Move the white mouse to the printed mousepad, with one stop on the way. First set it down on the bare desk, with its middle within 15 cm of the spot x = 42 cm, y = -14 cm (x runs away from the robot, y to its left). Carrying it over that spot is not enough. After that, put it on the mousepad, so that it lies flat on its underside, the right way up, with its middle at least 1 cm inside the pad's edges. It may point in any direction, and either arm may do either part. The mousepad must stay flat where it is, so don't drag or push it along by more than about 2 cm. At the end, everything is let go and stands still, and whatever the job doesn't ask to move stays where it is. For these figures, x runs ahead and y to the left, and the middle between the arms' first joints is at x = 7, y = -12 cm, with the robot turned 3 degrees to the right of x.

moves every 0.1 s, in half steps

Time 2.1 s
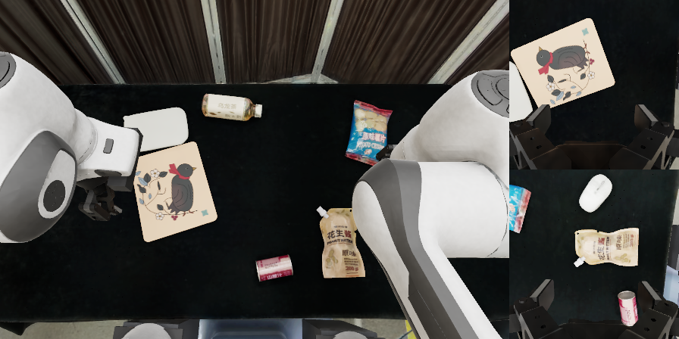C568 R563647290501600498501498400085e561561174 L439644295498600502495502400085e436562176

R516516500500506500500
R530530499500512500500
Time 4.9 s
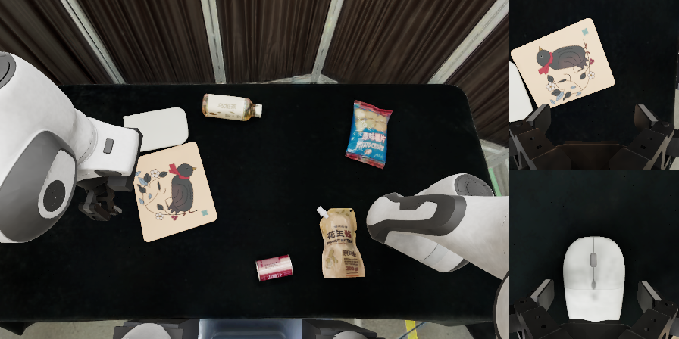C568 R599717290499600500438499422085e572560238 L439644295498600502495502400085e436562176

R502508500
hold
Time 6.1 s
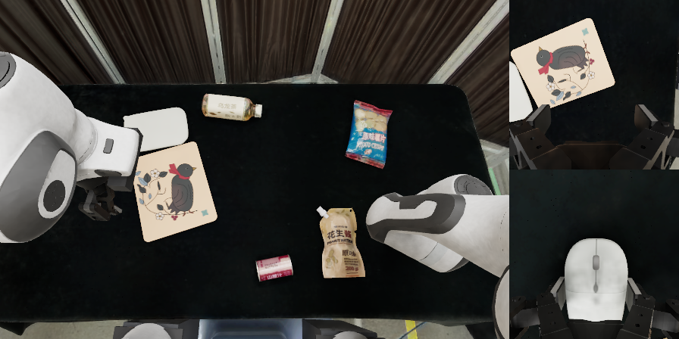C568 R599717291499600500439500421058e572559237 L439644295498600502495502400085e436562176

R488438499
R474422499
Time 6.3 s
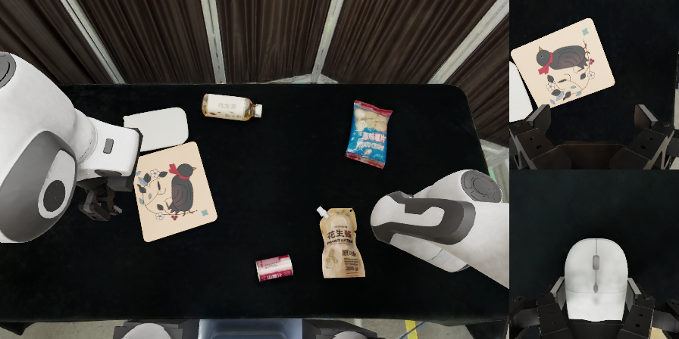C568 R598710291499600500439500421058e570557230 L439644295498600502495502400085e436562176

R424440500500496498490
R386466504500492498490
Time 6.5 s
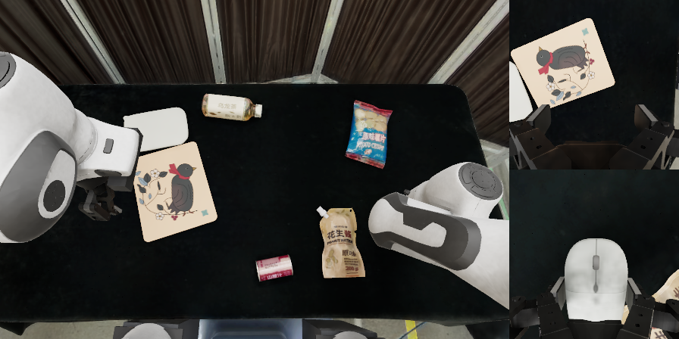C568 R589704291500600500441500420058e567554222 L439644295498600502495502400085e436562176

R360494505500488500490
R366498508500488500490
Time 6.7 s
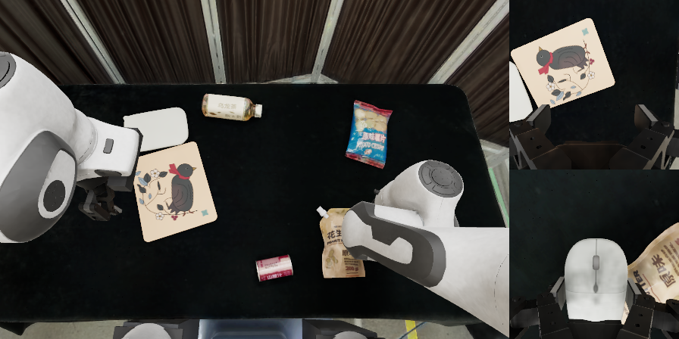C568 R575704292500600500445500417058e563554220 L439644295498600502495502400085e436562176

R374498509500488500490
R368498510500488500490
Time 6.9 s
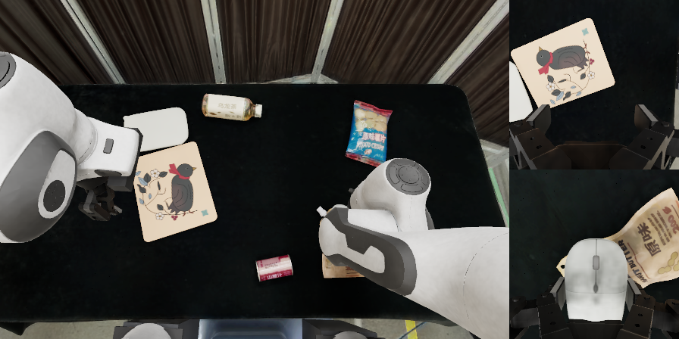C568 R561704293500600500449500414058e561554220 L439644295498600502495502400085e436562176

R368498510500488502490
R370498510500488500490
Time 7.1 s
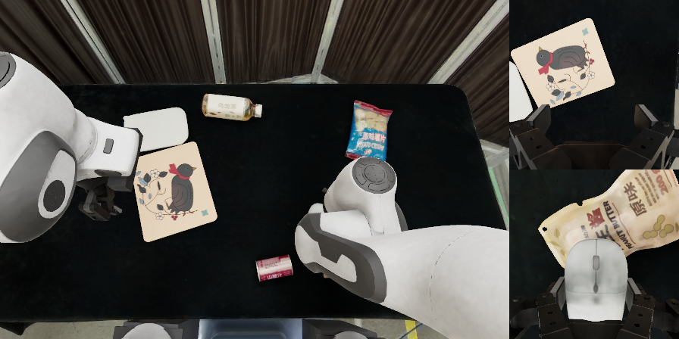C568 R547704294500600501453500412058e558554221 L439644295498600502495502400085e436562176

R370500510498488500490
R370498510500486500490
